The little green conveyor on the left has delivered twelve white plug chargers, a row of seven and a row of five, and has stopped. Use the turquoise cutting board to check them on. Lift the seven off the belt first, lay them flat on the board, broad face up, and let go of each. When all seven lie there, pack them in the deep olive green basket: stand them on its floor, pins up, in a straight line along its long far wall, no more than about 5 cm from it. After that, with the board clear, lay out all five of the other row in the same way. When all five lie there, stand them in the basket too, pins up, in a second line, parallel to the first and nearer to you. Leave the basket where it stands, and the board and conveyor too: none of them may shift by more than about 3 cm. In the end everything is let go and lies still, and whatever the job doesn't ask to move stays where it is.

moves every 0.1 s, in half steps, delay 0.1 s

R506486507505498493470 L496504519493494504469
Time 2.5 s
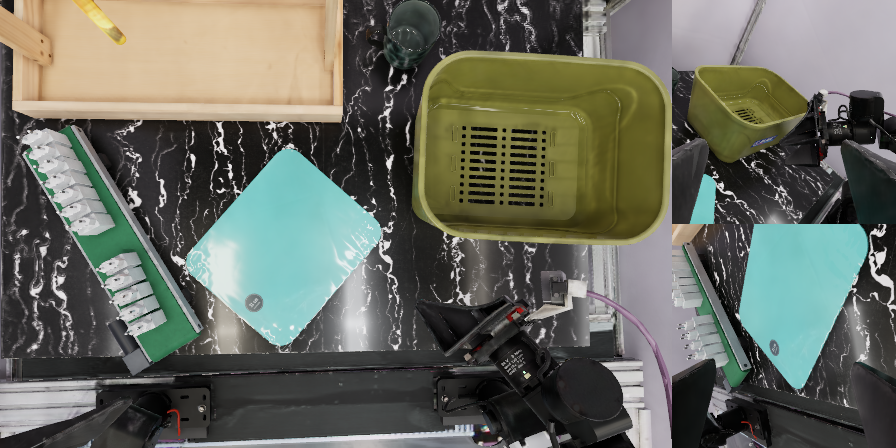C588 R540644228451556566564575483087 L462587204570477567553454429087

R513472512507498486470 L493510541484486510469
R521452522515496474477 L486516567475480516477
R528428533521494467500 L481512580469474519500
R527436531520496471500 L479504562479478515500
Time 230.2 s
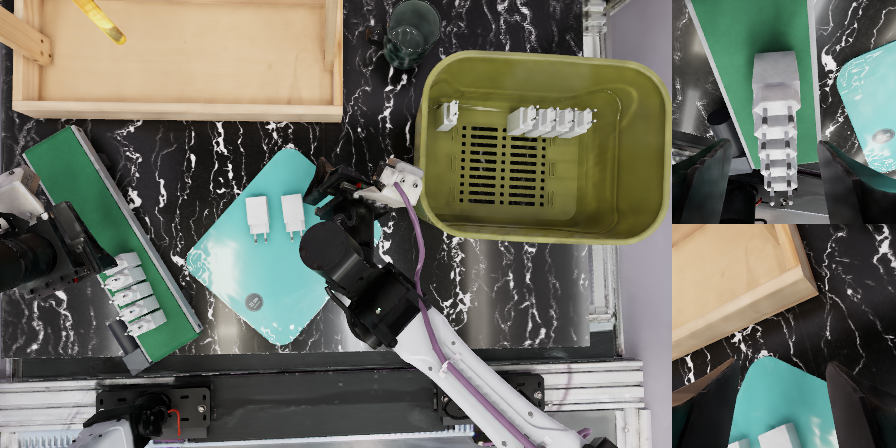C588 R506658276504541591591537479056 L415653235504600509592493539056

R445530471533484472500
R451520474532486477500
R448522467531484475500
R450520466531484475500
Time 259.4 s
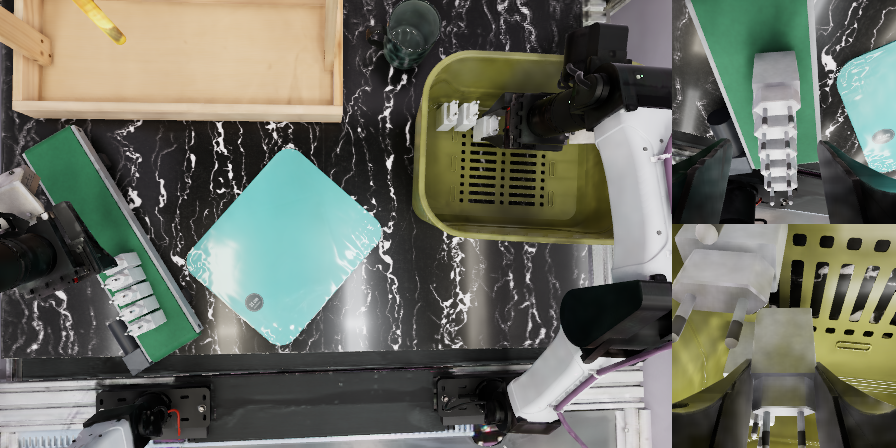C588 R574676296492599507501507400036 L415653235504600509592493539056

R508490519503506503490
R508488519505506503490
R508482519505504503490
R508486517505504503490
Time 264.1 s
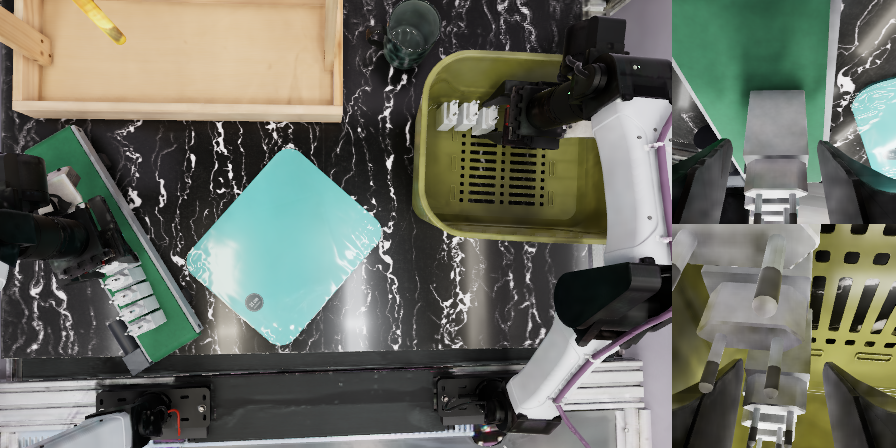C588 R575677298491599507499507400052 L415670235508599490590498544056

R499410506520500500500 L502504498
R499404506522500499500 L502504498
R500406500523490493500 L501504496
R501412494524482487500 L501504496
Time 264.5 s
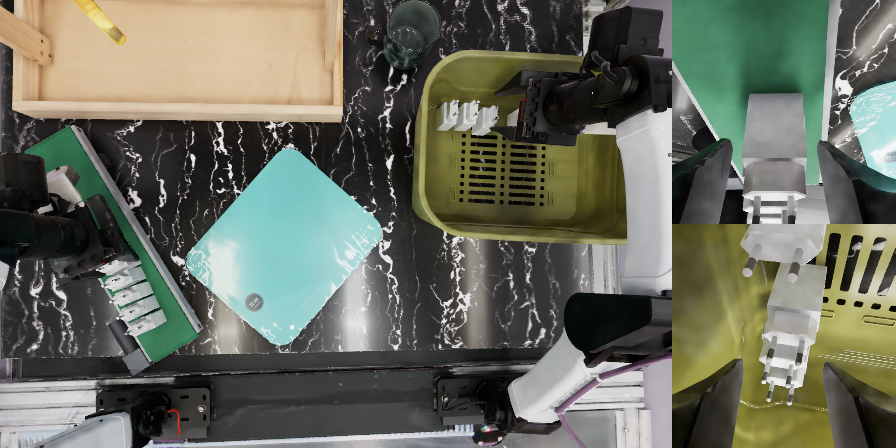C588 R575663299491598519500519402052 L415670236508599490590497544056

R500434492519480485500 L501502496
R503440485518472480505
R506444482519466475505
R509446475520460469500
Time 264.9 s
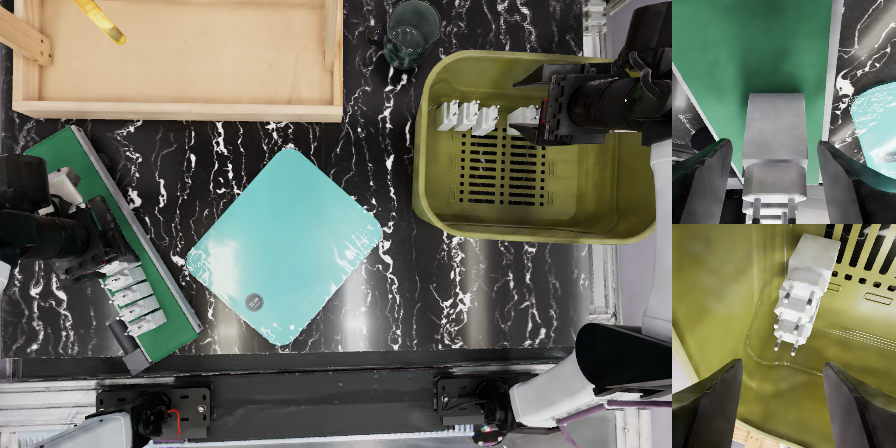C588 R577650297496596529511529405056 L415670235508599490589498545056

R510442471521456467500
R512442471523454464500
R510448471523452464500
R512462471520452463500
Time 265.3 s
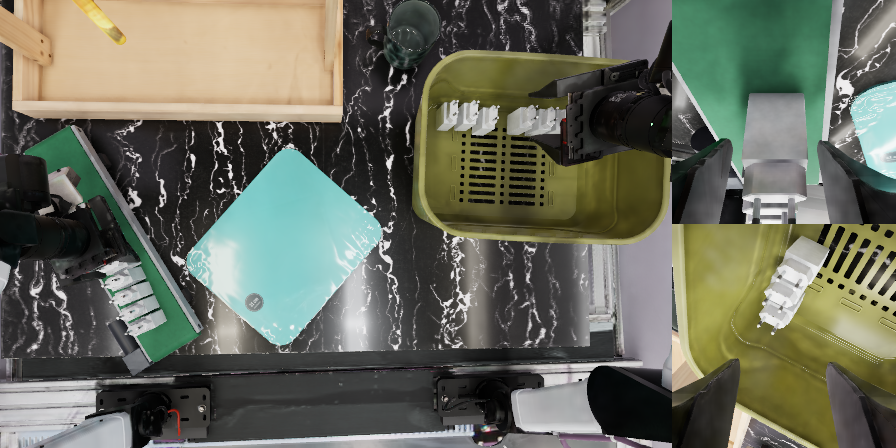C588 R579640290502593538534535413056 L415670235508599490589498545056

R512468471520450463500
R513470475520450461500
R513470477522450460500
R514472479522450460500
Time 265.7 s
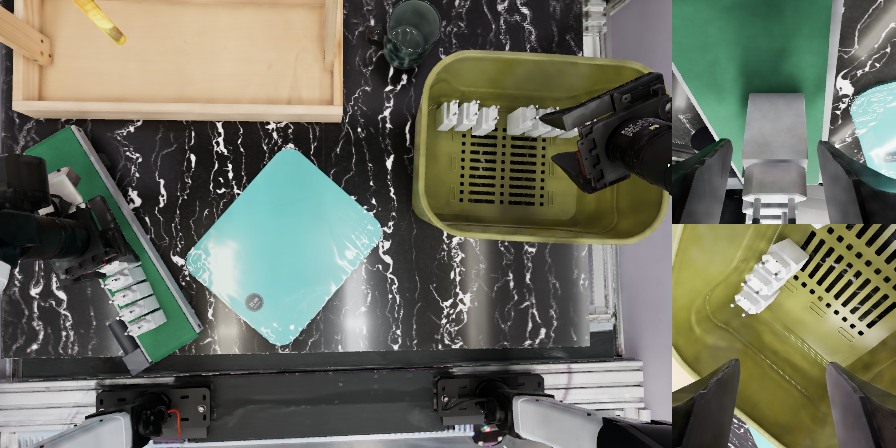C588 R581634283507588546557534426056 L415670235508599490589498545056

R516474478522450460500
R514476480522452462500
R515478482522452462500
R513480485522452462500
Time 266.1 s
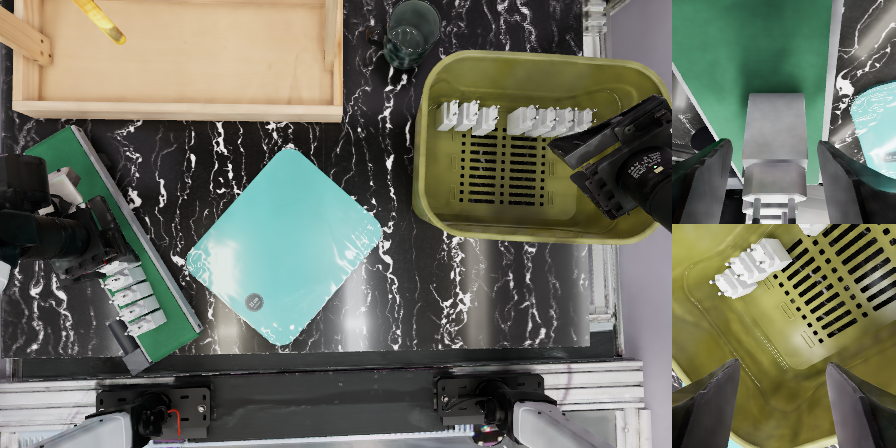C588 R583630275509583555578529444056 L415670235508599490589498545056

R510482490522452462500
R507486505518464471500
R506488507519464473500
R503490512517466476500
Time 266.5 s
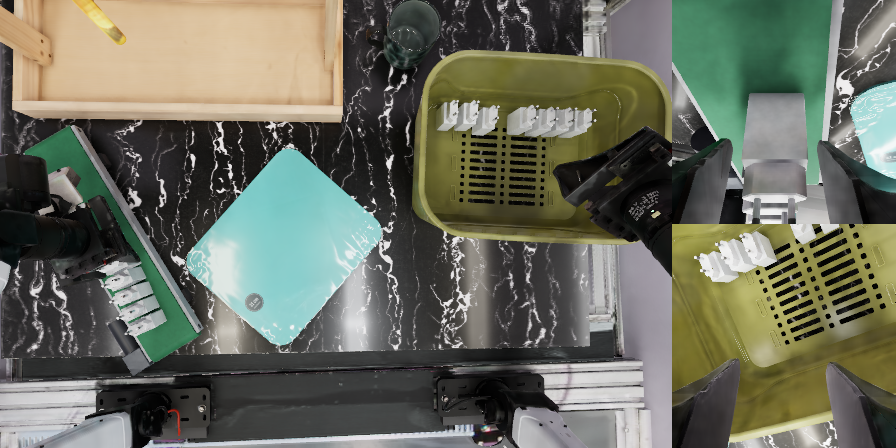C588 R584627270510576564590520462056 L415670235508599490589498545056

R502496508516468478500
R500488510516470478500
R499484515518470478500
R499486515518468478500
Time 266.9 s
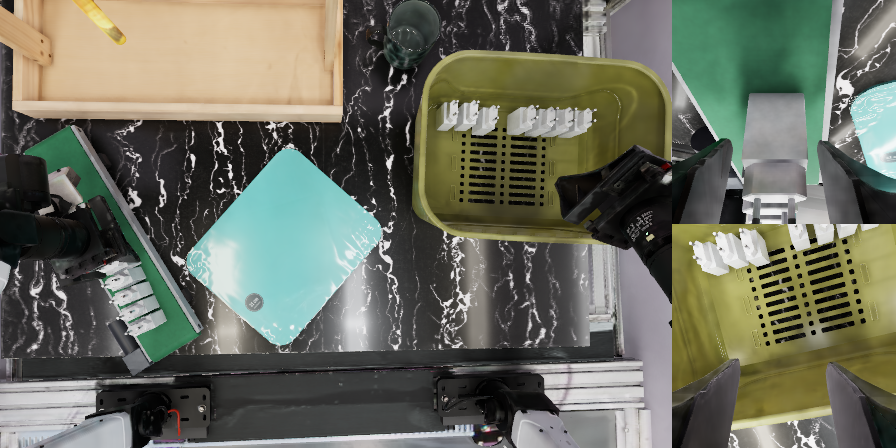C588 R584626267509572569596511476056 L415670235508599490589498545056

R495488513517462474500
R491486514518458471500
R492488520516468478500
R492490526513478485500
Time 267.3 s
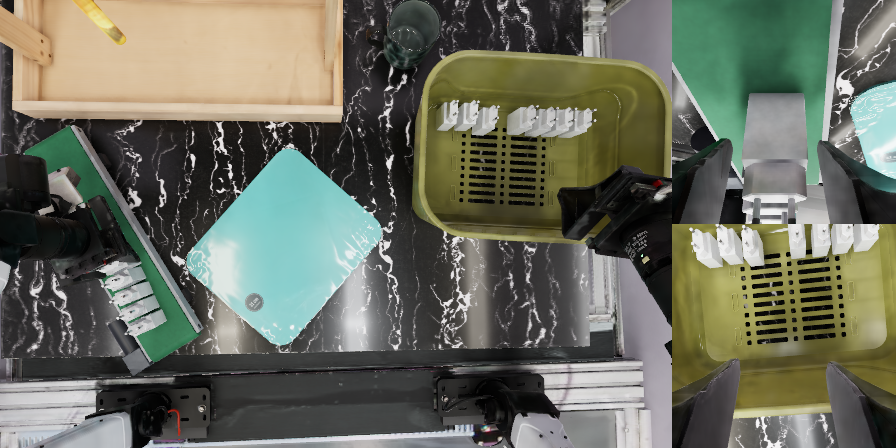C588 R584624265507567574600499492056 L415670235508599490589498545056

R492494530509486494500
R490498531506490499500
R492502526506494501500
R492502526504494501500
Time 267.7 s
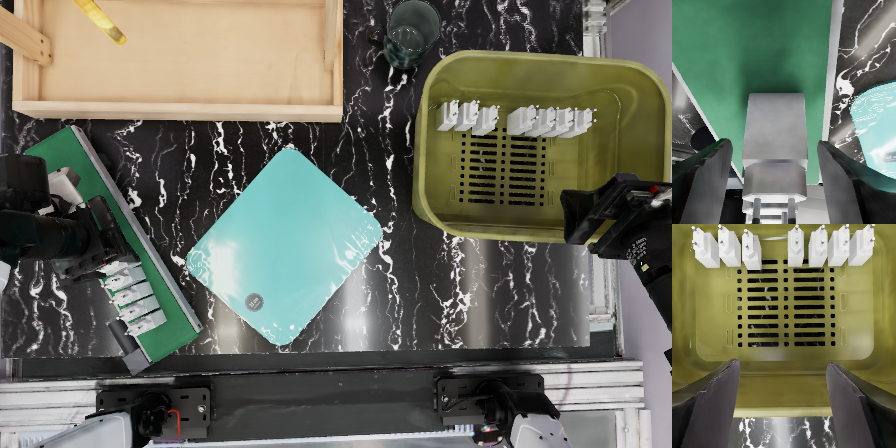C588 R584623266506565576600496496056 L415670235508599490589498545056

R491504525
R494506520
R497506513
R499502506
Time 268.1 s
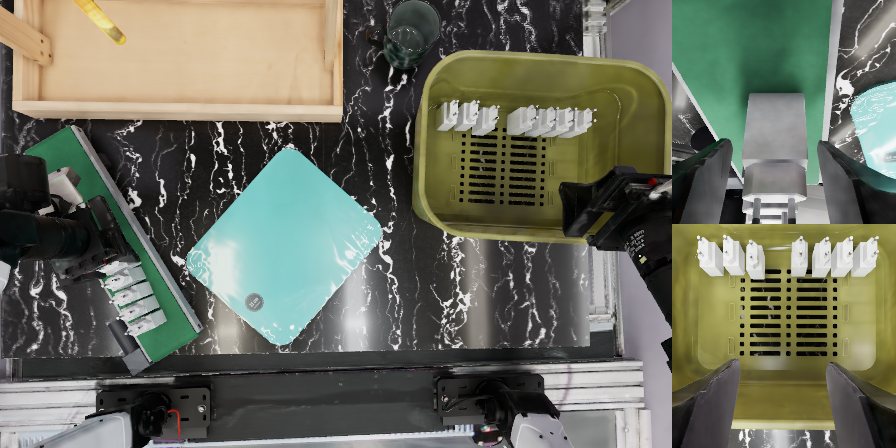C588 R583624269504565576600497497056 L415670235508599490589498545056

R500496500
R500494500
R500494498
R500494498
R500494498
R502494500
R502494500
R502494500
hold
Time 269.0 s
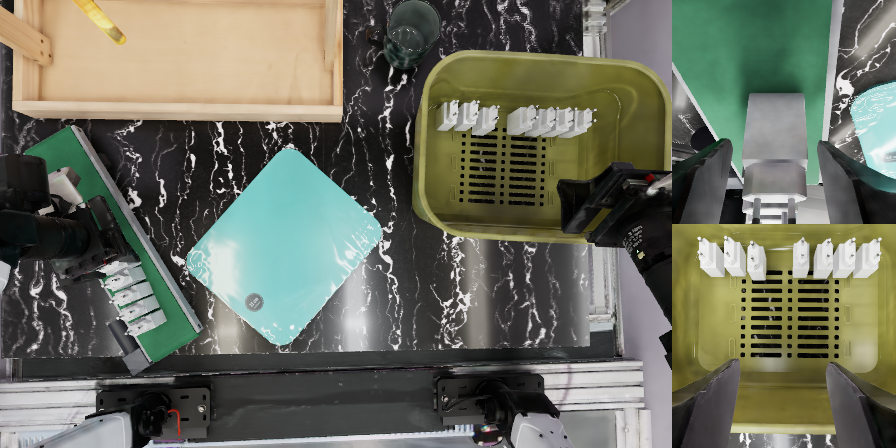C588 R583624269504564577600497497056 L415670235508599490589498545056

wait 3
R499502496
R499502496
R499502496
R502502498
L500500500500500500471
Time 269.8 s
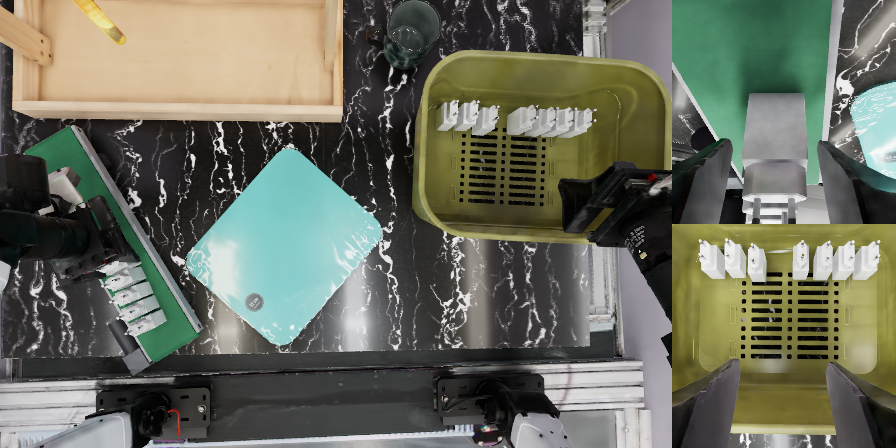C588 R583623269504564577600497497056 L415670235508599490589498545056

L500500500500500500471
L500500502500500500479
L500500500500500500492
L500500500500500500492
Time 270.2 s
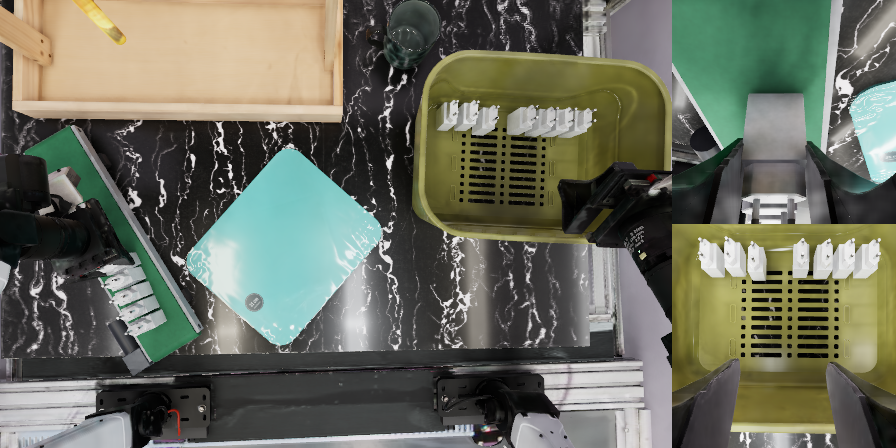C588 R583623269504564576600497497056 L415670235508599490589497545036

L498500500500500500492
L499470504511500502490
L497440507519500504490
L509422523535504509490
L520410535548506512490
L539424549554508515490
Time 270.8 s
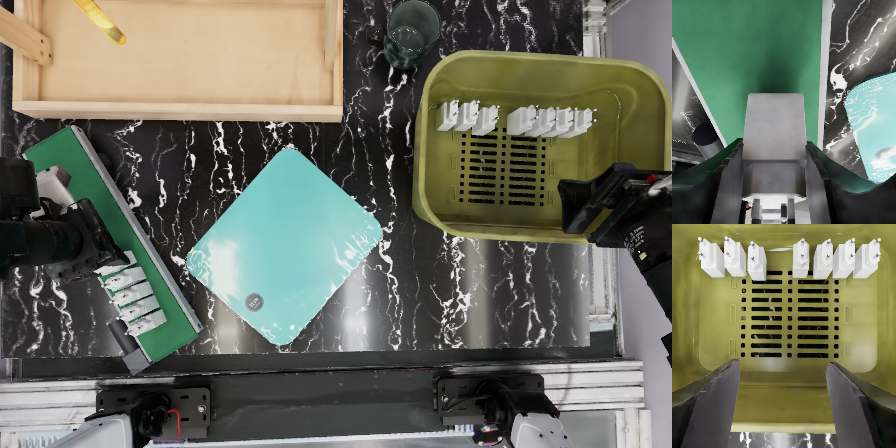C588 R583623269504564576600497497056 L416663236506600501590495544036

L558446557555510517490
L568474565553508519490
L572494566551506517490
L550498561542500513490
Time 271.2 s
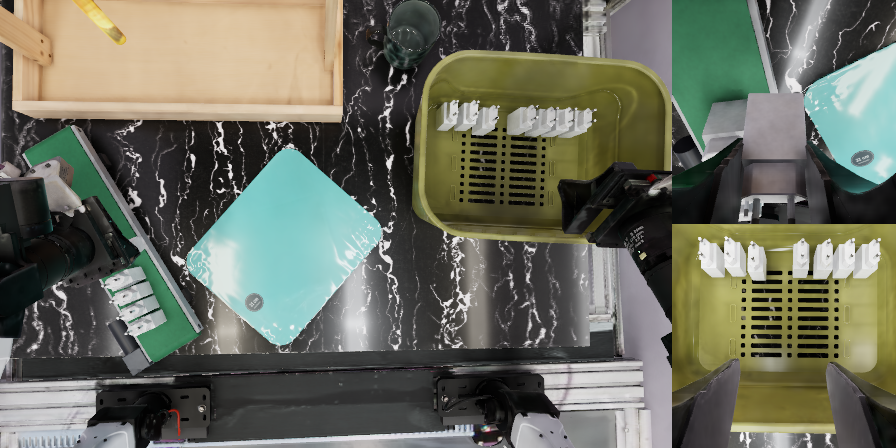C588 R583623269504564576600497497056 L427657242500597524594492533036

L549500565546498512490
L554498570550498514490
L555498564548498512490
L568498567550502512490
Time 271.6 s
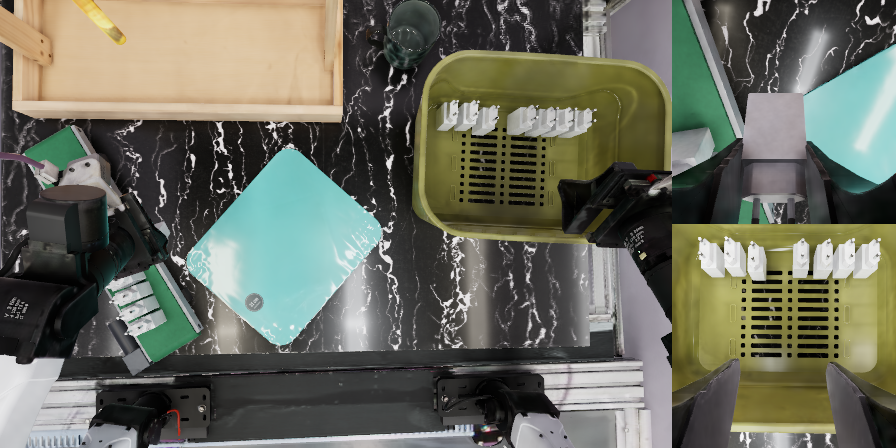C588 R583623269504564576600497497056 L437660246496592538596493527036

L567496571554498511490
L564498568553498509490
L572498566553498509490
L574498568555498508490
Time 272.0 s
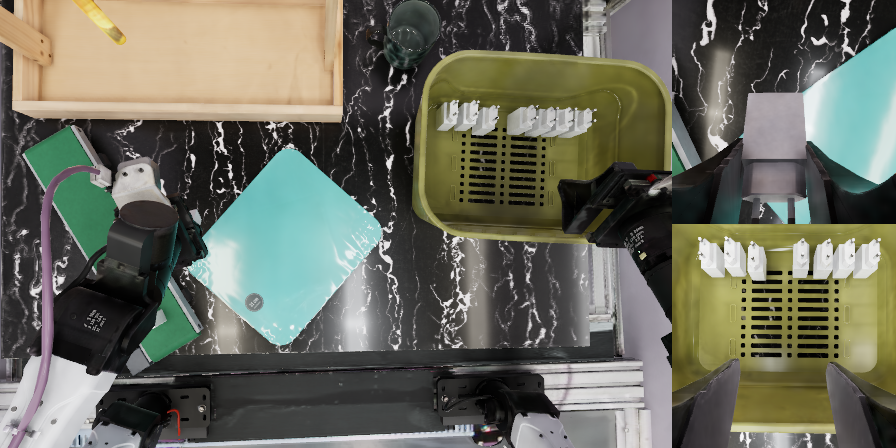C588 R583623269504564576600497497056 L448663251493585553598494521036

L572500566555496508490
L577510561553498507490
L578514557553496507490
L574510555553496507490
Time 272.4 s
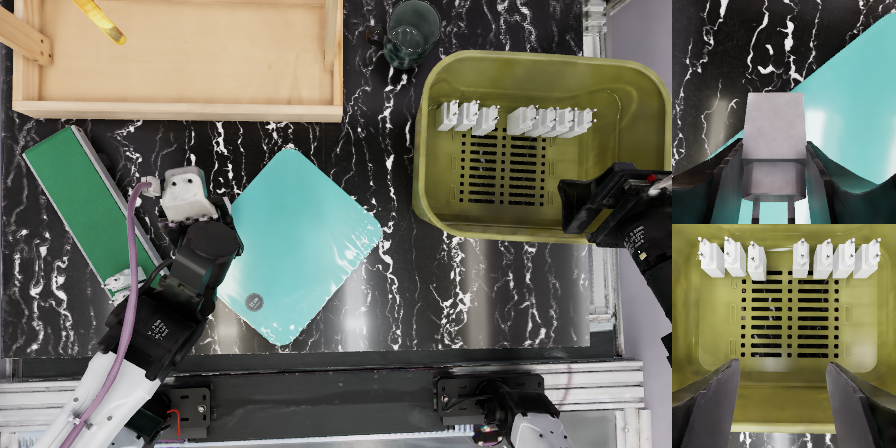C588 R583623269504564576600497497056 L460667255492573568599496515036

L581506550555496506490
L582502545558496504490
L573498541554494502490
L575496533556494504490
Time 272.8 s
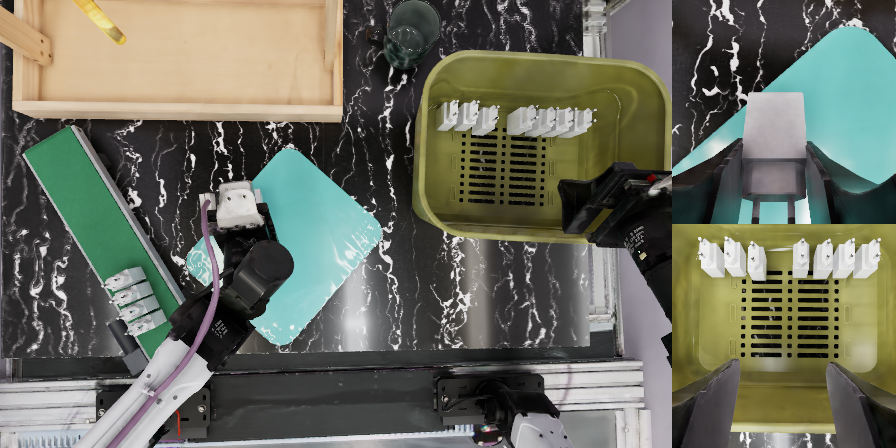C588 R583623269504564576600497497056 L473673258492559581599499510036

L576492530561494505490
L564488523554494504490
L566490512555494506490
L563484507556490504490
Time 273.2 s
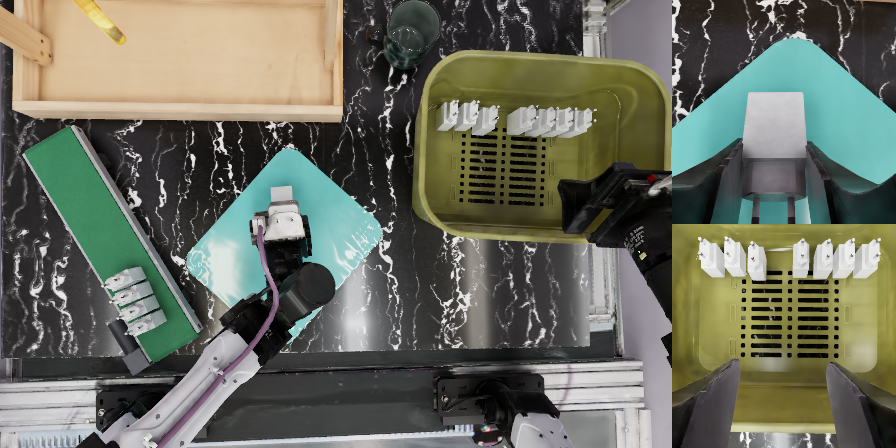C588 R583623269504564576600497497056 L485677260493542591600503507036

L547476508549488501490
L543486499543488499490
L533478501540486495490
L529476504535486492490
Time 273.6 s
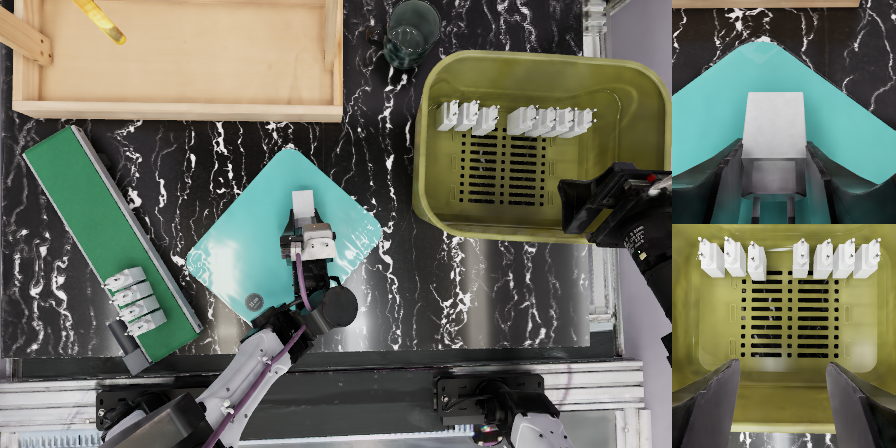C588 R583623269504564576600497497056 L492680259491525596599507508036

L519490504527488492490
L511492504521492491490
L504494507516492490490
L503500505512494491490
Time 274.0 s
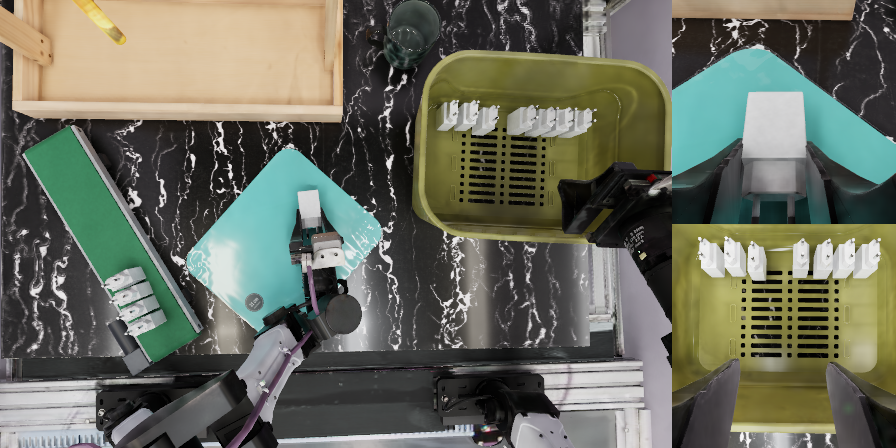C588 R583623269504564576600497497056 L494682259489518598599507510036

L503502505508494492490
L505502505508496492490
L505502505508496492490
L505506503508496492490
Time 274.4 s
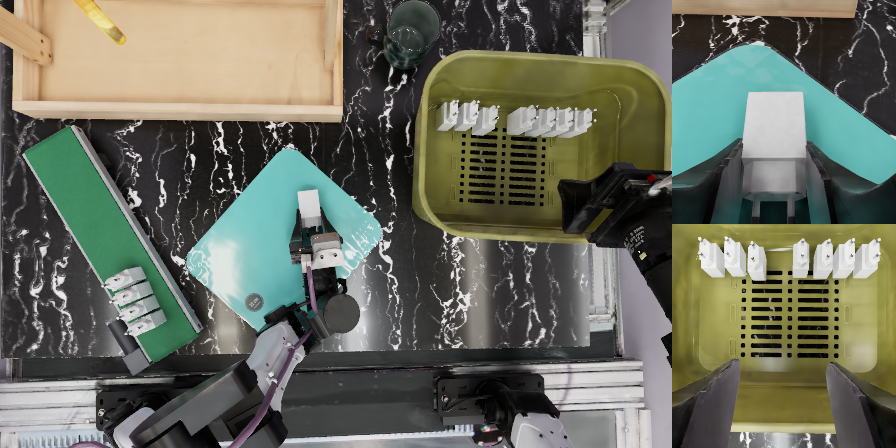C588 R583623269504564576600497497056 L494684259488517598599506511036

L503504503507496494490
L503498503507496494490
L503494503505496495490
L502494502505496495490
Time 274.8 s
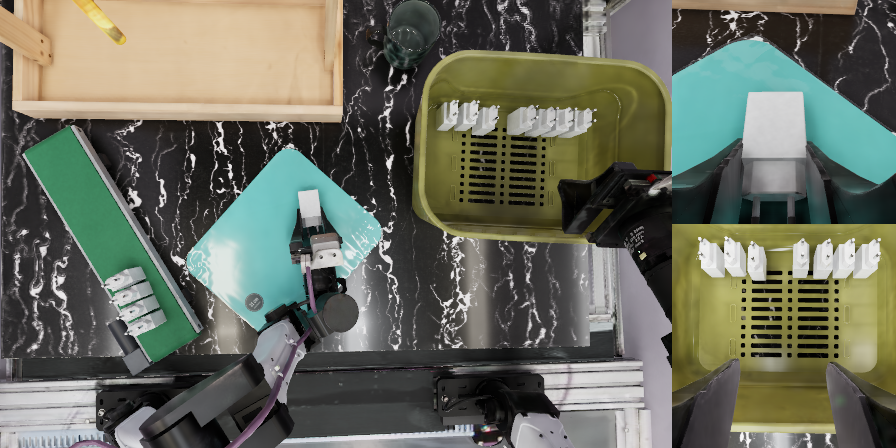C588 R583623269504564576600497497056 L494686259488516598599505511036

L502494502505496495490
L502494502505496495490
L502494502505496495490
L502496502
hold
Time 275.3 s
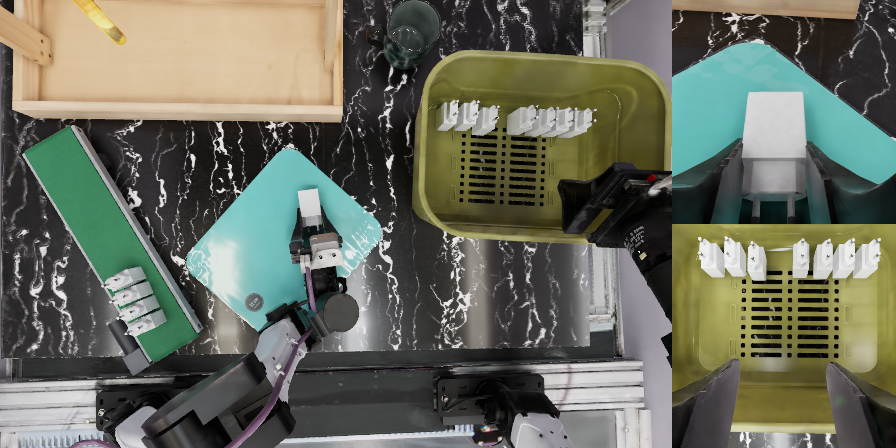C588 R583623269504564576600497497056 L494685259487515598599503513036

hold
hold
hold
hold
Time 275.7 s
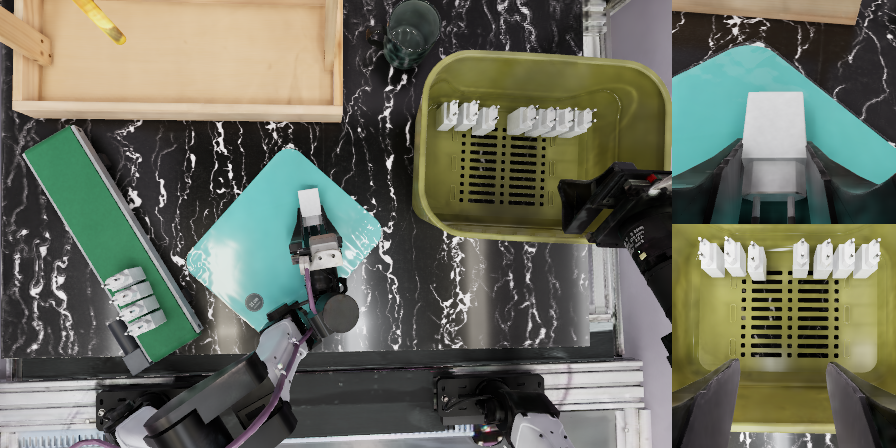C588 R583623269504564576600497497056 L494685259486514598599502514036

hold
L500506500
L500510500
L500510500500502502516
L500506500500502502516
L502502500500502500514
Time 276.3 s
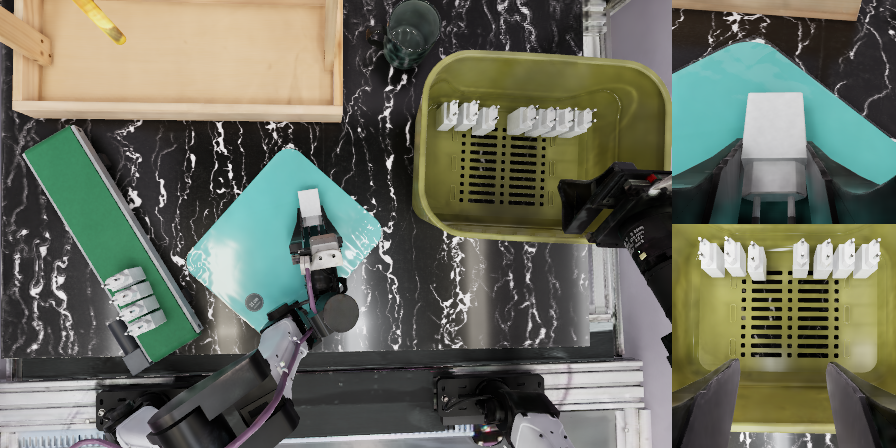C588 R583623269504564576600497497056 L494686259486513598599502514049

hold
hold
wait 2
L500460498497500503500
L500416498
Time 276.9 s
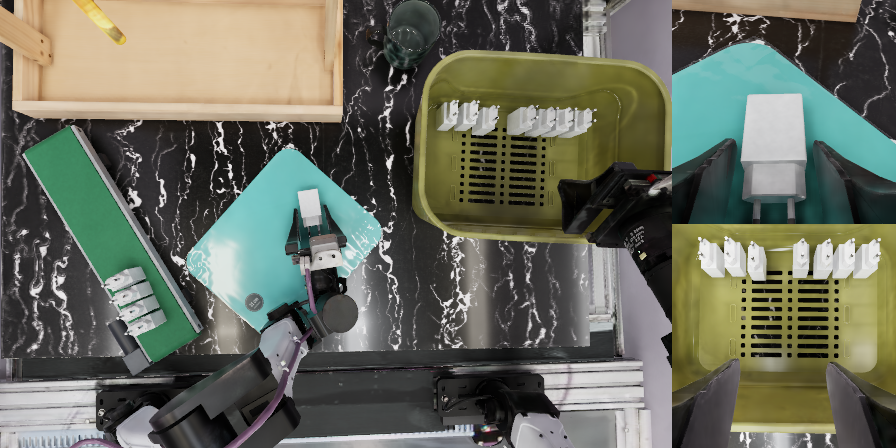C588 R583623269504564576600497497056 L494686259486513598599502514050

L482388502491502504500
L466370505486502501500
L436394508476504501500
L410436508462504504500
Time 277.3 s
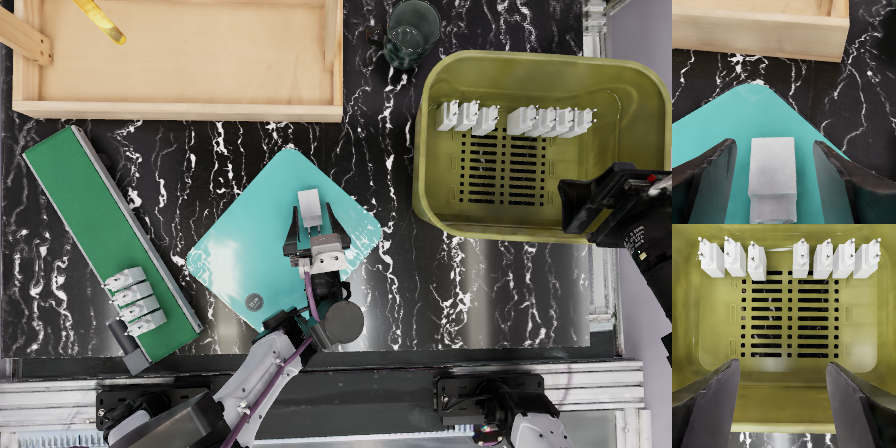C588 R583623269504564576600497497056 L494665260489515598599500512050

L390476504452502506506
L388500494446502506506
L406512484450504505500
L411512477451504501500
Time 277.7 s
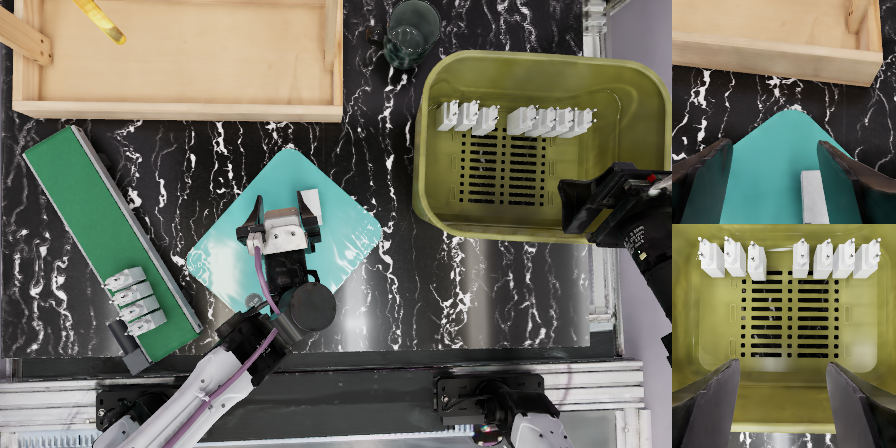C588 R583623269504564576600497497056 L479657263488532594599502512056

L412504474452502496500
L413492476455498491500
L412480474457496489500
L413478468458496487500
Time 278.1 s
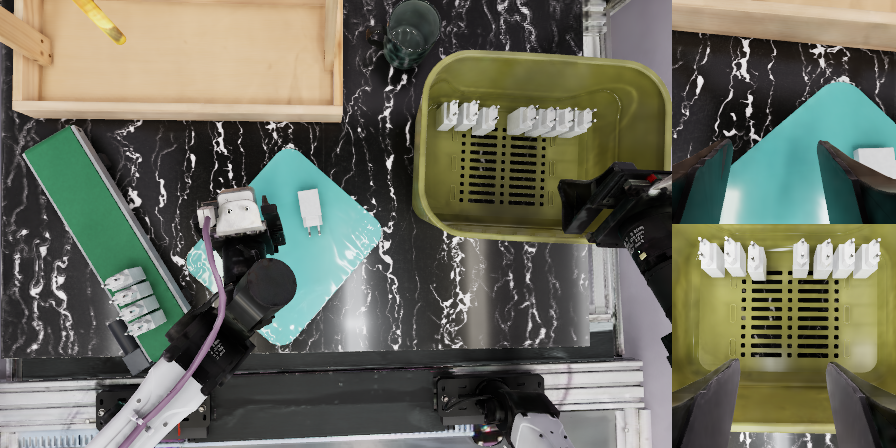C588 R583623269504564576600497497056 L467656261487550586599503513056

L412484462456496487500
L410486454456494487500
L412484452456494485500
L417484449458494485500
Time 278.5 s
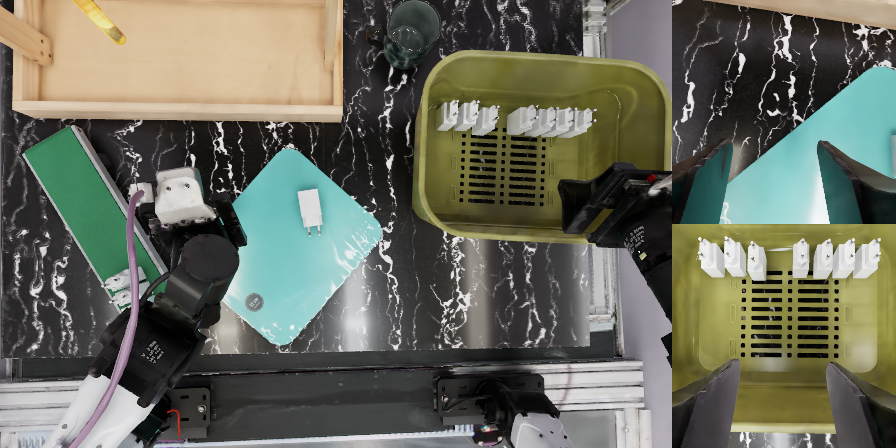C588 R583623269504564576600497497056 L453652258487565574599501517056

L416484443458492485500
L416484437458492485500
L422486435460494486500
L423488431458494485500
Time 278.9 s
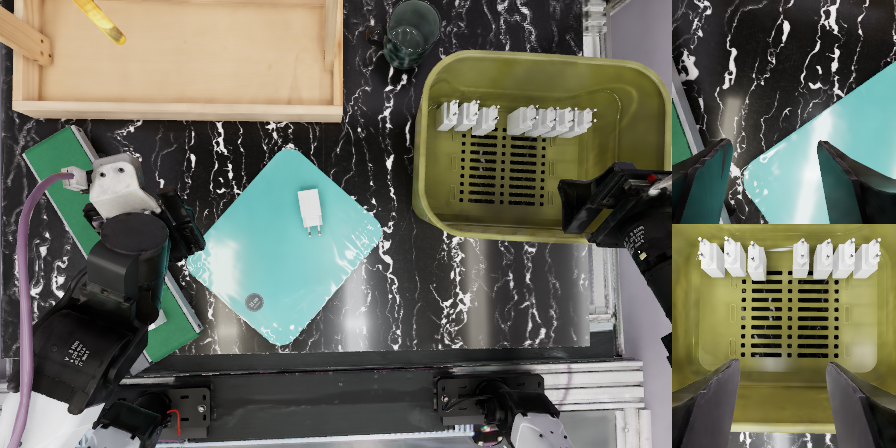C588 R583623269504564576600497497056 L440650254487579560597498524056

L426490426457494483500
L437490430462496484500
L438496426459494482500
L444502422457496481500
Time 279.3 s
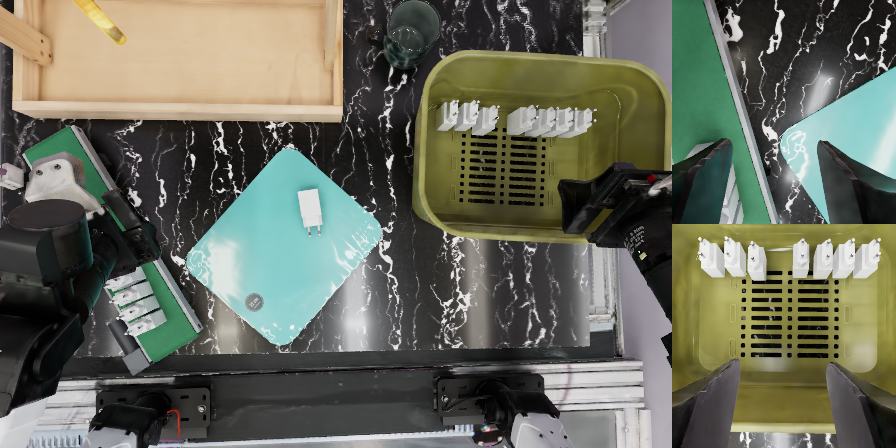C588 R583623269504564576600497497056 L429648247489588546595496531056

L454504430461496482500
L465514434461496482500
L478520437463498482500
L483520442466498483500
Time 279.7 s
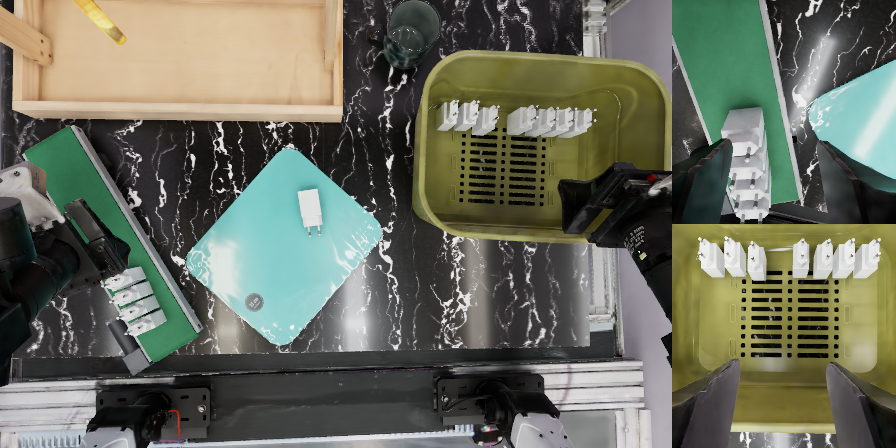C588 R583623269504564576600497497056 L421649240494595530593495536056

L483514449470496484500
L491506461479498488500
L495504466481498490500
L497506470483498489500
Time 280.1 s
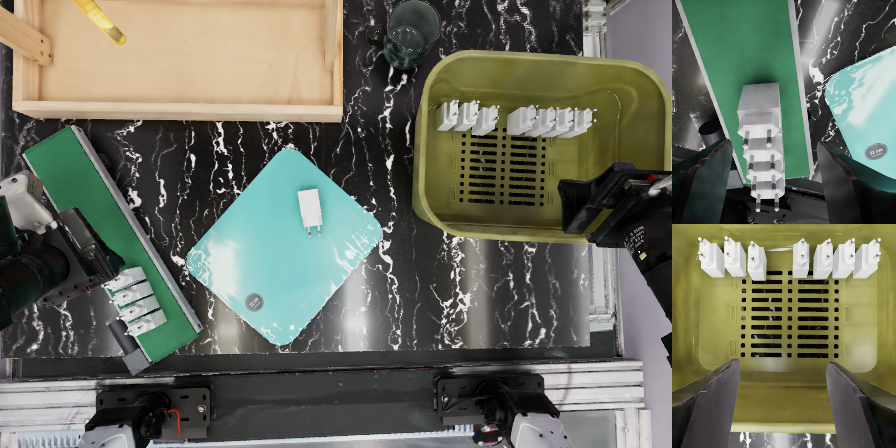C588 R583623269504564576600497497056 L419651235498598520592494538056

L495508470483496489500
L493510469483496489500
L495510468483496489500
L497510468483496489500
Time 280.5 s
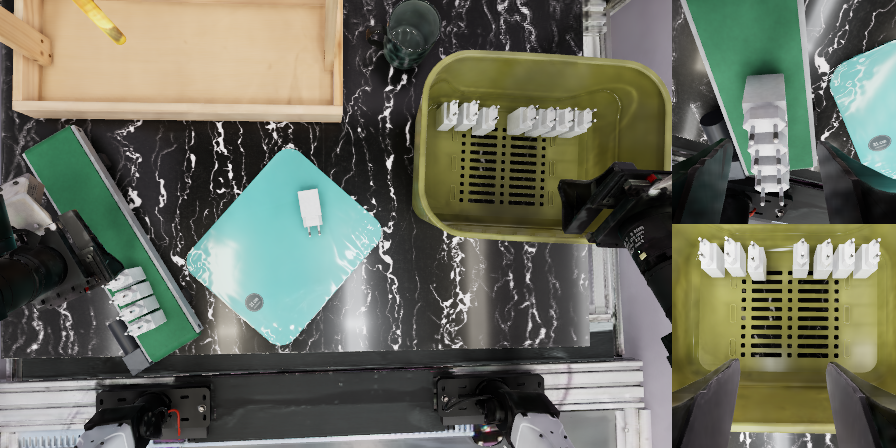C588 R583623269504564576600497497056 L418652233500599515592494540056

L498508472486498491500
L501504475488498492500
L502502479490498492500
L502500479492498493500
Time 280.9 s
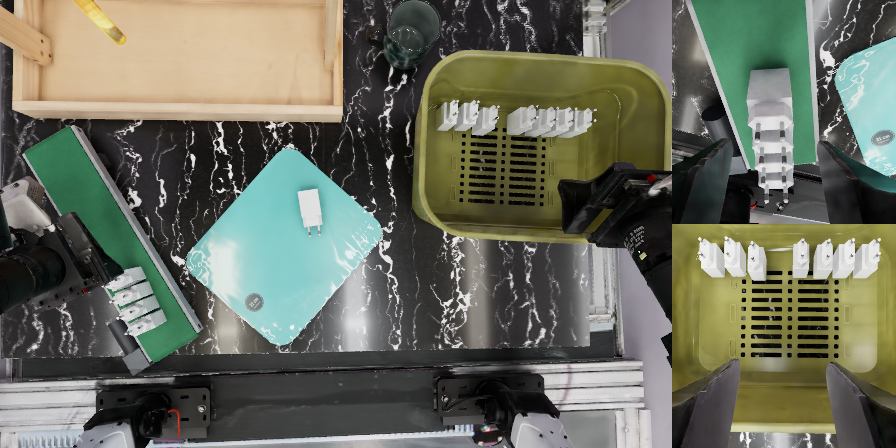C588 R583623269504564576600497497056 L417653232501599512591494540056

L502500481492498493500
L502500481492498493500
L502500483493498495500
L501500487495500497500
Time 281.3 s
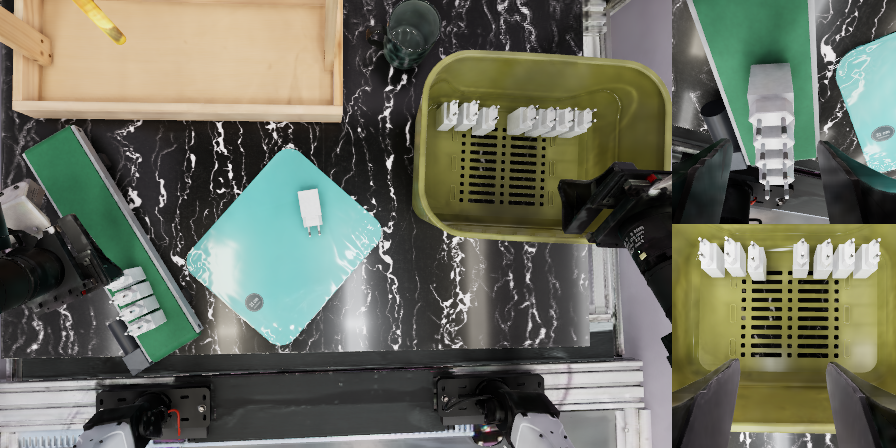C588 R583623269504564576600497497056 L417653231503599510591493541056

L503500493
hold
hold
hold
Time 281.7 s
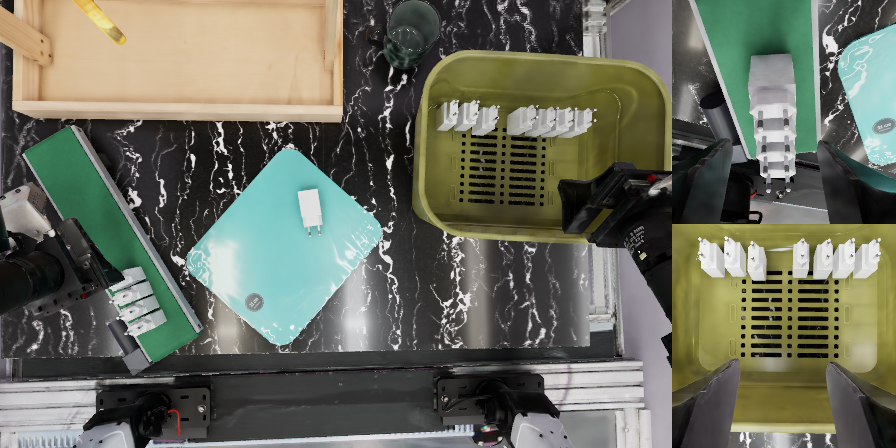C588 R583623269504564576600497497056 L417653230504600509591493541056

hold
L500528498491498498500
L501550496485498497500
L503566493481498496500
L503566493481498496500
L502554500487498497500
L501544504491498498500
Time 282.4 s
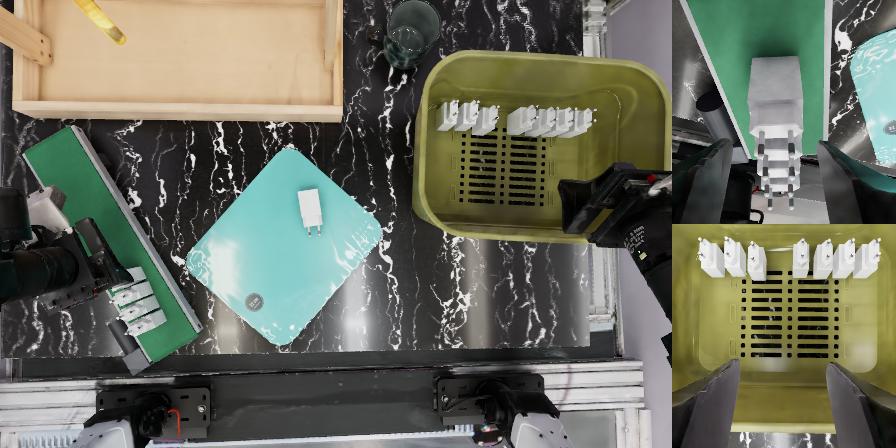C588 R583623269504564576600497497056 L418661228506600497591495542056

L501540504492498500500
L500538502492498500500
L502534500492498500500
L502532500494498499500
